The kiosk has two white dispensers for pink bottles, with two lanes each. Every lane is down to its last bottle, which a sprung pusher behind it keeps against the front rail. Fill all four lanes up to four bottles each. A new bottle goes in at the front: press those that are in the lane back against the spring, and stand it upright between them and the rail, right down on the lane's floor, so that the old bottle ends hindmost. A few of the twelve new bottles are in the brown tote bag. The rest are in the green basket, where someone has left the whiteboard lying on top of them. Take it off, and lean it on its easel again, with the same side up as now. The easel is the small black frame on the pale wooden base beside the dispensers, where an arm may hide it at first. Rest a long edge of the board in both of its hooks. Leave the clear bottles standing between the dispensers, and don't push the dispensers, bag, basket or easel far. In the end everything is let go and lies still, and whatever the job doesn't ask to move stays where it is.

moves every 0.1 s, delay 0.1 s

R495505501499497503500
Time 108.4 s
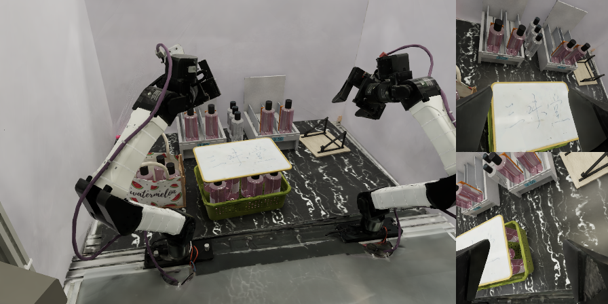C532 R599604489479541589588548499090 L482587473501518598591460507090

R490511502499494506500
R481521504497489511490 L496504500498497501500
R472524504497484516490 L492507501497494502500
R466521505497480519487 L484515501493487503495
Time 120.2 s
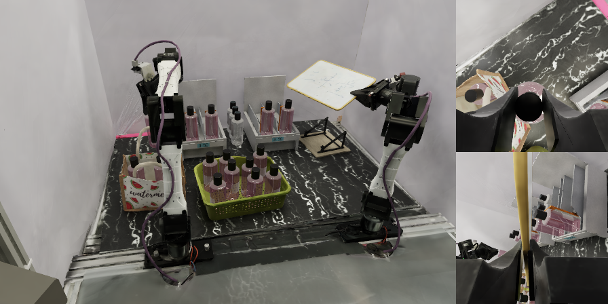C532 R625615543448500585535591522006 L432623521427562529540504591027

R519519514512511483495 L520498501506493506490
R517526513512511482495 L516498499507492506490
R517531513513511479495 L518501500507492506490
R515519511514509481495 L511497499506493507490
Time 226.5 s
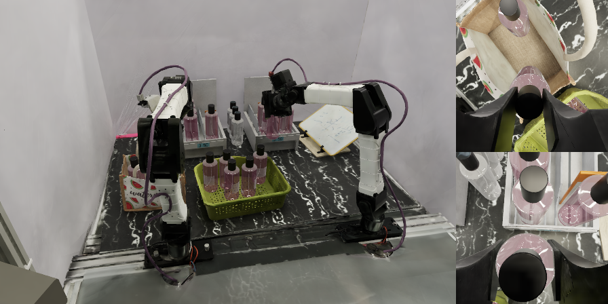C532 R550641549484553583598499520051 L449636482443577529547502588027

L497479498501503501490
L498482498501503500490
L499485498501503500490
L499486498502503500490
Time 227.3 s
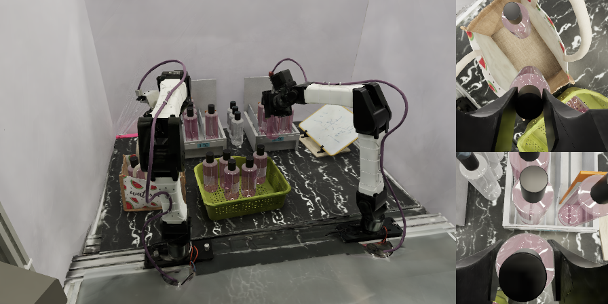C532 R550641549484553583598499520051 L449632482443577529548502588027

L501496498
L501498498
L501498498
L500498499
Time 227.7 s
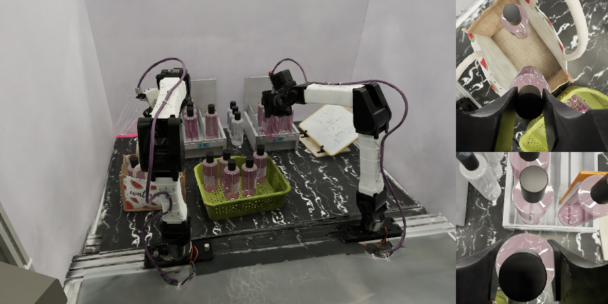C532 R550641549484553583598499520051 L449631482444577530550502587027

hold
hold
hold
hold
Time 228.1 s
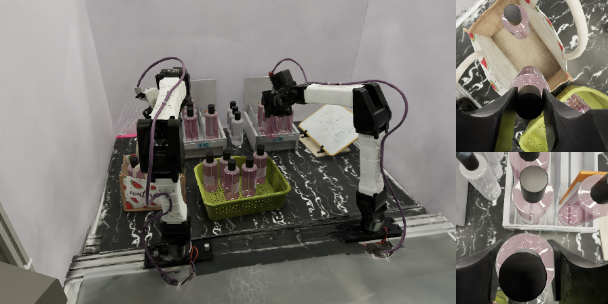C532 R550641549484553583598499520051 L449630481444577531550501587027

hold
L498486502
L496471502
L495459503
R500499505 L488464501499503502490
R499499509502501500490 L482475495496507504490
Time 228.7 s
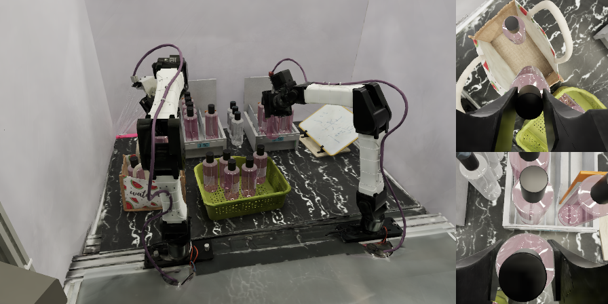C532 R550641549484553583598499520051 L448619483444575535549496587027

R498498518503501500490 L478493491496513506490
R498497526504502501490 L478501492498518507490
R498498531503503500490 L488502498502524507490
R499497533503503500490 L497498505504527506490
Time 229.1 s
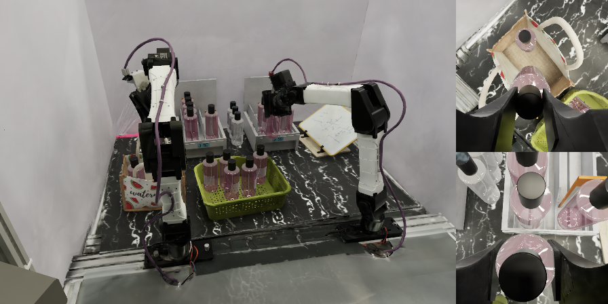C532 R550642552485552584598499519051 L440616478443574537555501583027

R498495532503503500490 L513488518505530505490
R498496531503502500490 L525483526505531503490
R498497533503502501490 L535479529503529501490
R499498535504503502490 L541473528503526500490
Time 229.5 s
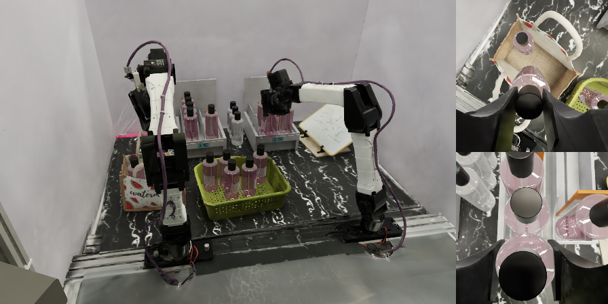C532 R549644557487553584599497517051 L443614477451571551573502568027

R499499535504503502490 L543470527503523499490
R498499535504503502490 L543479526500520499490
R497499537504503502490 L542487526497517499490
R498498534504502502490 L535493523496513499490
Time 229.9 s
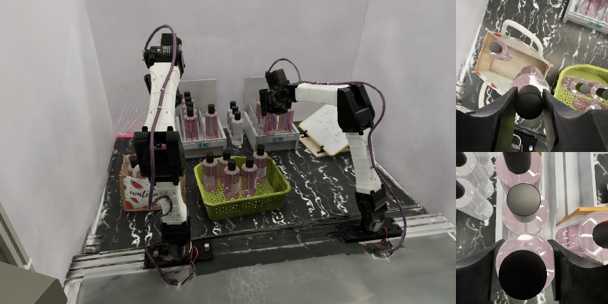C532 R549646564489553584599497515051 L455604483464569563587500549027

R498499534504502502490 L532500528497509498490
R497500535504502502490 L530505532497506498490
R497499531504501502490 L524505527498504498490
R497502529504501502490 L521511534499500498490
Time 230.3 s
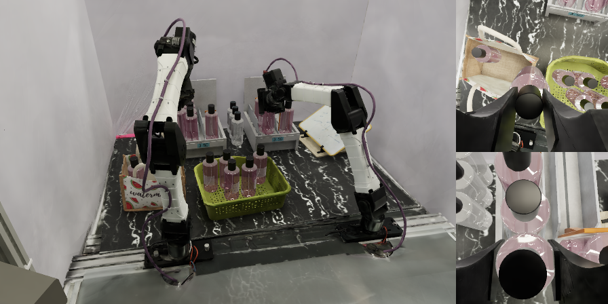C532 R547647570490553584599498513051 L464603490472572564592502538027

R498503525503501502490 L516516537500496498490
R498504524503501502490 L515516536501495498490
R498506520503501502490 L513519543502492498490
R500508515503500501490 L511521547504490498490
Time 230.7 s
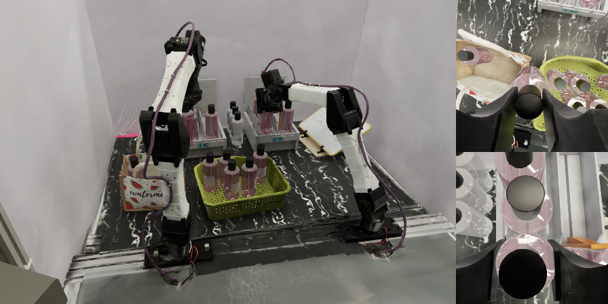C532 R546649573491552585599498513051 L469608497473576559592504538027

R500507511503500502490 L509524550504489498490
R500506511503500502490 L507517541505491499490
R500506505503499502490 L508519541504491499490
R500503499502499502490 L508521541504490499490
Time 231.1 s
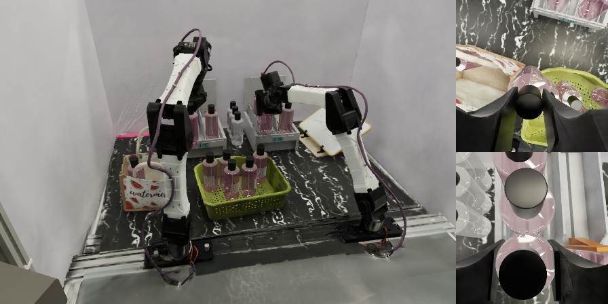C532 R546651573491552585599498513051 L471615507469577556589504545027

R500503493 L509525545504489499490
R500503494 L508519539504491499490
R500504491500498500490 L508521538505491499490
R501504490 L508521536506491499490
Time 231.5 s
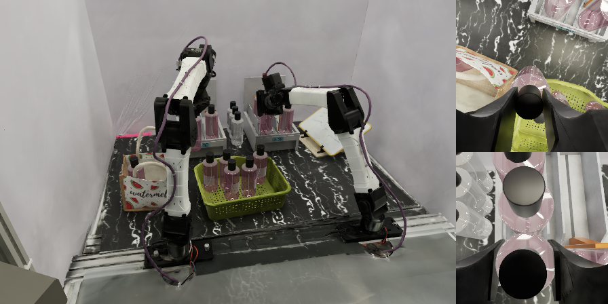C532 R546651573489549586599499513051 L472624516466579551586505551027

R501505488498498499490 L507523536506491499490
R501505489497498498490 L507533534505492499490
R501505491496498498490 L507540529504493500490
R500505492496498498490 L505540522503494500490
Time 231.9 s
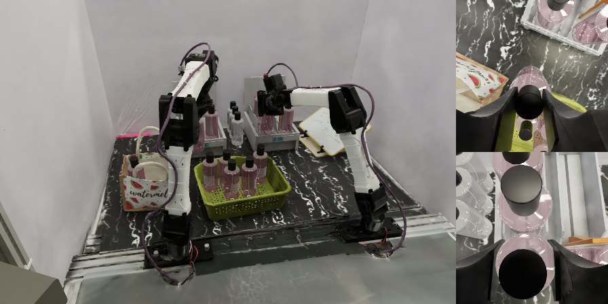C532 R547651572489548587599500513051 L473631523464578550583502556027

R500505492496498498490 L504538517503496501490
R500505492496498498490 L504532515504497501490
R500505492497498498490 L504529513505497501490
R500505493497498498490 L504521510505498501490
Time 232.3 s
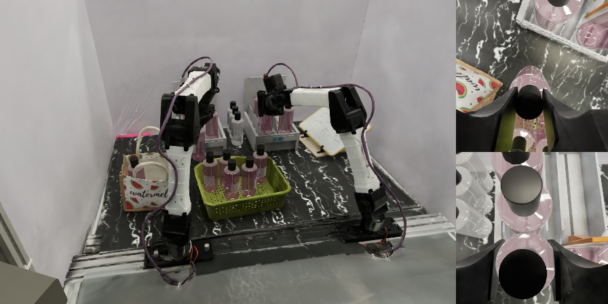C532 R547651572489549587599500513051 L474642526462579548582504558027

R500505494497499498490 L504514509506498500490
R500505495497499498490 L503509508506498500490
R500504496 L503506507506498500490
R500504497 L503505505506498500490
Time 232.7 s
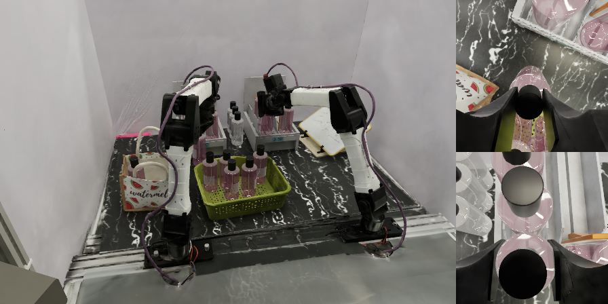C532 R547651571489549586599499513051 L474649527462580547581504558027

R500504498 L503505504505498501490
R500504498 L502505503505498501490
R500504499 L502501503505498501490
R500503500 L502499503505498500490
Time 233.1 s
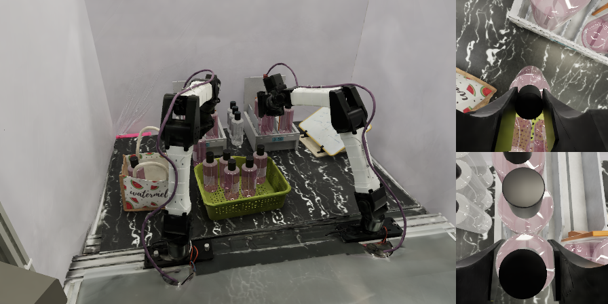C532 R547651570489550586599499514051 L474652527462579548581504558027

R500503500 L502496502505498500490
R500503500 L502495502505498501490
R500503500 L502495501505498501490
R500503500 L502496501505498501490
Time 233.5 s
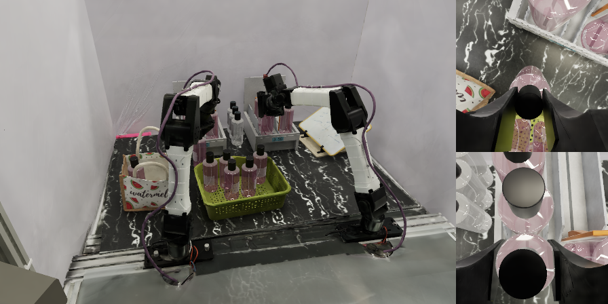C532 R547651570489551586599499514051 L474652528462579548581503558027

R500503500 L502495501504498500490
R500503500 L501494501504499500490
R500503500 L500494502503499500490
R500503500 L499496501
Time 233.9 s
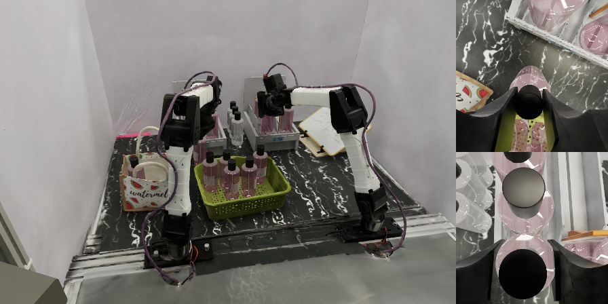C532 R547651570489551586599499514051 L475652528461578550580502559027

R500502500
R500503500
R500502500 L501502500
R500502500 L501502500
R500502500 L501502500
R500502500 L500502500
R500502500
R500502500
R500502500
R500502501
R500502501 L500504500
L500506501
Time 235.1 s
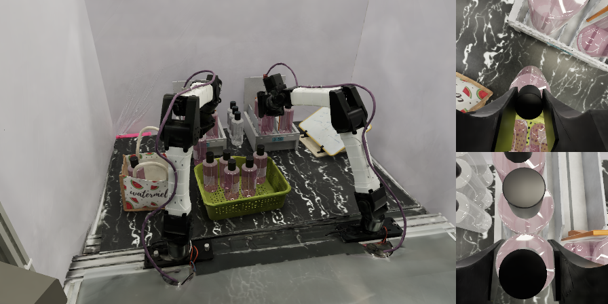C532 R547651570489551585599499514051 L475651528461577551580501560027

R500502501 L499511502
L499517503500500501490
L499522504
L498524505501500501490
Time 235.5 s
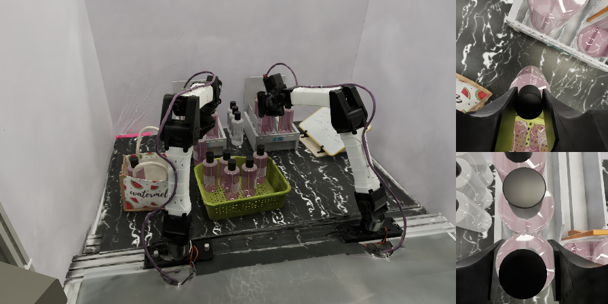C532 R547651570489551585599499514051 L475653528461577551580501560027

L498519506
L498515507
L498509506
L498506505
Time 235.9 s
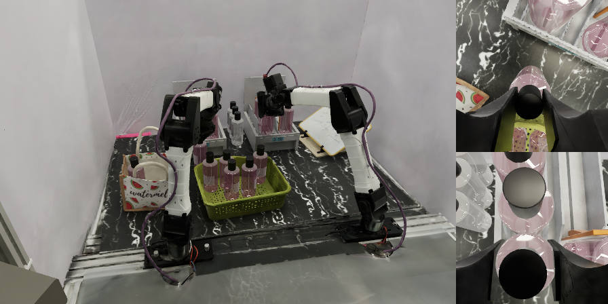C532 R547651570489551585599499514051 L475657528461576551580501560027

L498506504501500502540
L498507502500500502540
L498507501499500502537
L499509497497501501500
